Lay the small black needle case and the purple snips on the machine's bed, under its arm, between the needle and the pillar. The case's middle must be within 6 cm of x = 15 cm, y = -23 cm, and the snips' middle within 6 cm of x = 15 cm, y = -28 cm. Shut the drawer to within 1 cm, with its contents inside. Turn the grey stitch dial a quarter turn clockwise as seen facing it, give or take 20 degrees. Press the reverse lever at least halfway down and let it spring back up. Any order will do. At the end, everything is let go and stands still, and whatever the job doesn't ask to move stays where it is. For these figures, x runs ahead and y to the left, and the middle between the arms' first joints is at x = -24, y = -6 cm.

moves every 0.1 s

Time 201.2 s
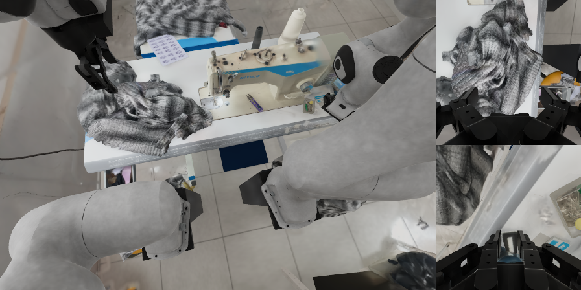C571 R624665345523595521431501573022e575515311 L434591327500600503520503402085e459508209

R496504500501500501478
R496504500
R496504500
R496504499
R496504499
R495500500
R493496500
R492490500
R490484500
R489477500
R488471500
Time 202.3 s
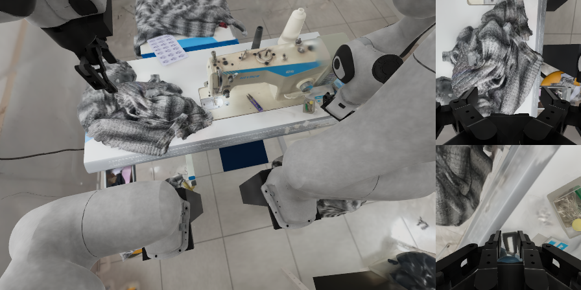C571 R623665346523595520431501573022e574514311 L434591327500600503520503402085e459508209

R491471500
R495474499
R498478497
R498482495
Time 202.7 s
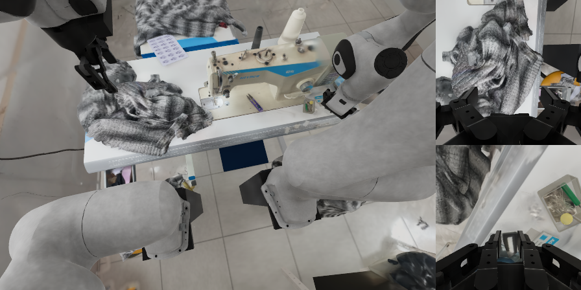C571 R622662347523595520432501573022e575513308 L434591327500600503520503402085e459508209

R497485494
R496486496
R497487499
R499489502
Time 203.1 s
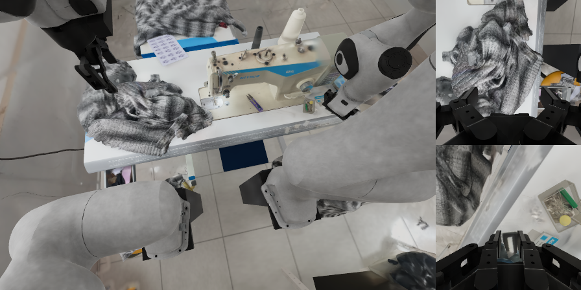C571 R621659345522595520432500573022e575511305 L434591327500600503520503402085e459508209

R500493503
R501498502
R501502501
R501504500
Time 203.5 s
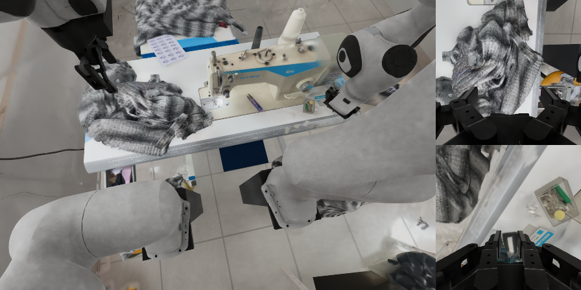C571 R621657345523595522431499573022e575509302 L434591327500600503520503402085e459508209

R501505500
R501504500
R501504500
R501504500
R501504500
R500504500
R500504500
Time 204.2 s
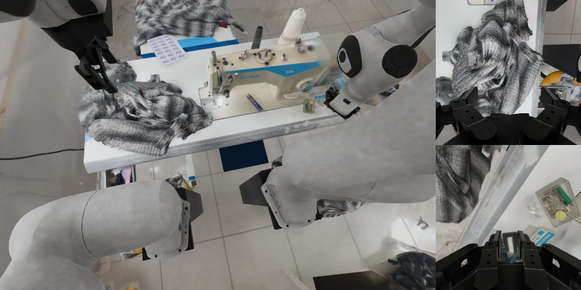C571 R621657345523595522431500573022e575510302 L434591327500600503520503402085e459508209

R500504501
R500503501
R501502503
R501500504
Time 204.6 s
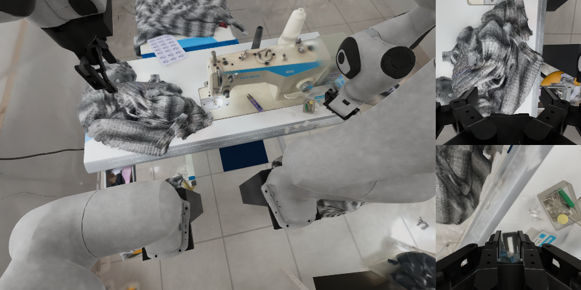C571 R621658344522595521431500572022e575510303 L434591327500600503520503402085e459508209

R501499504
R501499503
R501500502
hold
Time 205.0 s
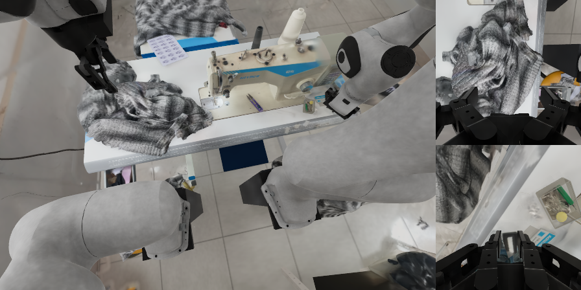C571 R621658345522595521431500572022e575510303 L434591327500600503520503402085e459508209

hold
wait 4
R490494496500496500490 L493510492499497497460
R480489492500492500490 L486521484499494493460
R470484488500488500490 L479530477498491490460
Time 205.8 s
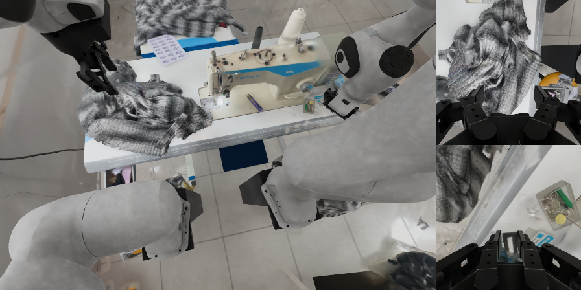C571 R620658345522595521428501570022e574510303 L432594324502600501523500403061e458508209

R470482487500489500490 L481527479499492491463
R466478485501488501490 L482528480501493490463
R465476484502487501490 L483528480502493490474
R462475482502485501490 L481530478502492488486
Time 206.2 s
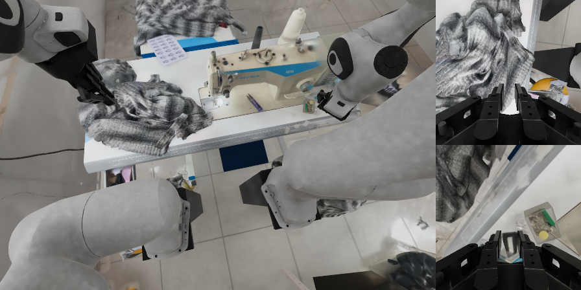C571 R612657343519596522421502562022e571508300 L425603317511599498532495405016e458509209

R468477483502487501490 L485525483502493490500
R466479484502486501490 L484525482502493489487
R464480485502485501490 L484527482502492489487
R462481484502483501490 L481530479502491488488
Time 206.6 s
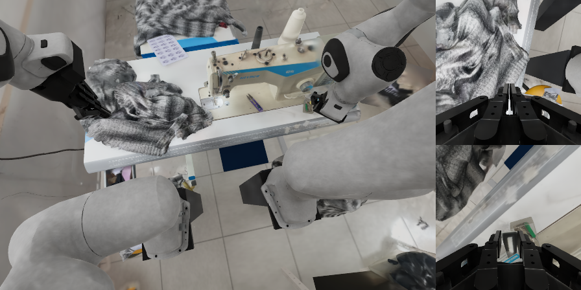C571 R603654341515596524415501553022e569505293 L420610310520598499539491408003e458509209

R468483485501486500490 L484526484502493490500
R468484486501485501490 L483527483503492490500
R467485487501485501490 L482527481503491490500
R464487486501484501490 L479530478502490489490
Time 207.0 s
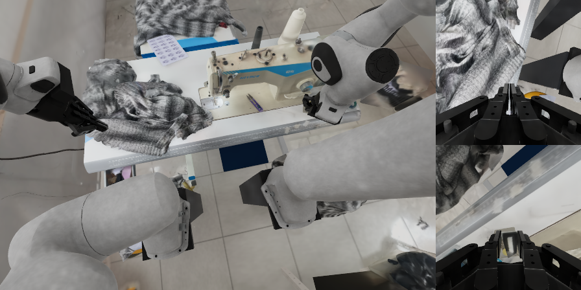C571 R594652339512596525409501541022e567503287 L414617303529596502546488412003e457508211

R470488487501487502490 L482525482502492490497
R469489488502487502490 L482526481502492490497
R468490488502487503490 L481527480503491490500
R464492488502486503490 L479530476503490490500
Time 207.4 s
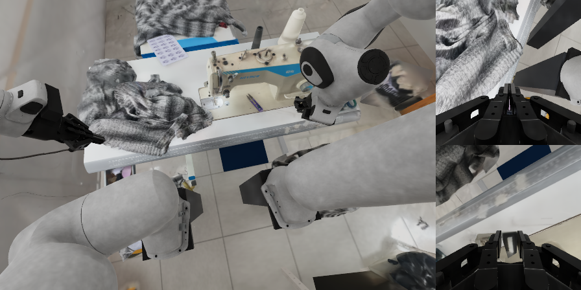C571 R585652338508596526404500529022e566502284 L409625295538592505552483416001e454506215

R470492489502488503490 L482526480502491492500
R469493491502487503490 L483527477502491492499
R467495492502486503490 L483527476502490492499
R464496493502485503490 L480529473503489491499
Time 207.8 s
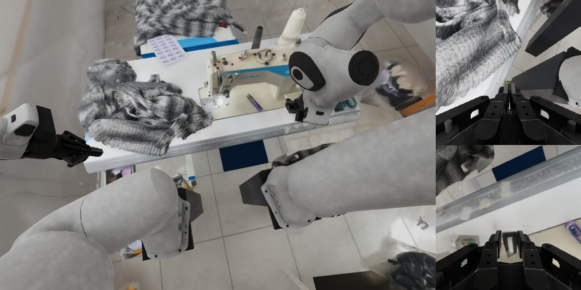C571 R576652337504596526402499518022e564502282 L405632288545589510558479421001e450504220

R469496493502487503490 L482525477503490493499
R468497494502487503490 L481525474502490493499
R466498495503486504490e505498489 L480526472502489494499
R462500496503484504490e502499492 L478528469502488494499
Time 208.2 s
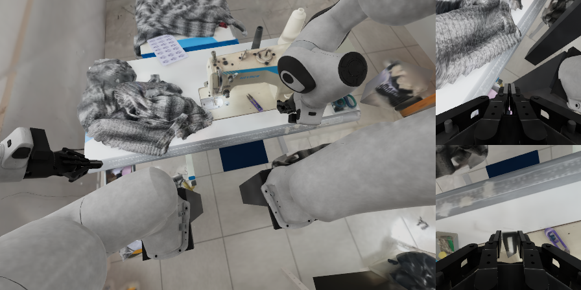C571 R567653338499596527400498505022e563502282 L402639279550585518565476428001e445503225

R468500496502487503490 L480524473501490495499
R469501499502488502490 L482525470501489496499
R467502502502487502490 L483527468500488497499
R464504504503486502490 L483530464501487497499
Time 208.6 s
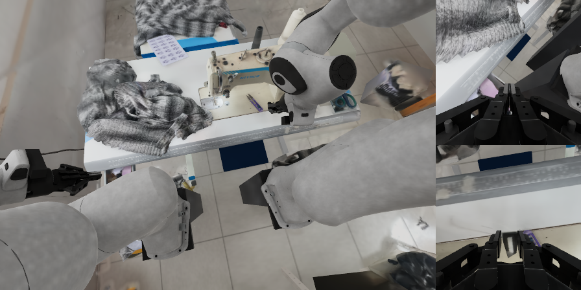C571 R558653339493595529400495492022e561502282 L398646271552581526572474436001e438502233

R470505503502488501490 L485525468500489498499
R470508505501488500490 L487527464500489499499
R470510508501488499490 L488528463500488500499
R466512510502486498490 L489530459500486500499
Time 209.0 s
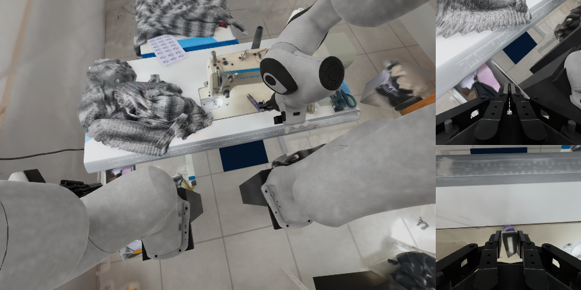C571 R549654342488594531402494480022e558502284 L397653263550579535579474445001e431503243

R472512508501488498490 L490526463499489500499
R474512509501489498490 L492527461499489501499
R474512510501489498490 L494528461499488502499
R473512511502489498490 L496529461500487502499
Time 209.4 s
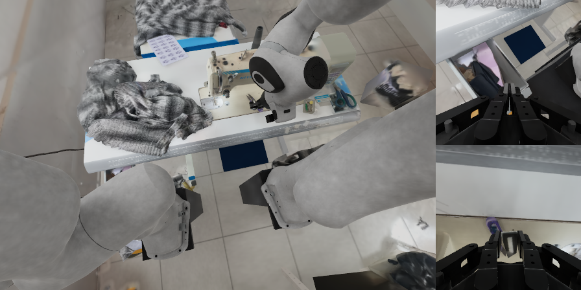C571 R541656346485593532405496469022e553504288 L396660252544579542587474457001e421507253

R477510509502491498490 L497525467500489502499
R481509507501492498490 L498523470500491502499
R486508506501493498490 L497521476500492503499
R489506505501494498490 L496518480501493503499
